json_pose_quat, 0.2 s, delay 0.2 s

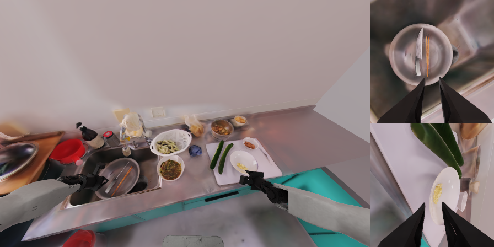R 453 -328 268, 72 14 -68, 69 -13 71, 35. L 413 574 245, 41 -13 -91, -30 -95 0, 29. Base. Camera 153 61 998, 72 1 -69, 1 -100 0
{"right": {"position": [0.453, -0.328, 0.268], "rotation": [0.211, 0.670, 0.625, 0.340], "gripper": 0.035}, "left": {"position": [0.413, 0.574, 0.245], "rotation": [0.034, 0.965, -0.146, 0.215], "gripper": 0.029}, "base": [0.000, 0.000, 0.000]}

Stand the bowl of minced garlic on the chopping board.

{"right": {"position": [0.413, -0.323, 0.308], "rotation": [0.213, 0.670, 0.625, 0.338], "gripper": 0.037}, "left": {"gripper": 0.030}}
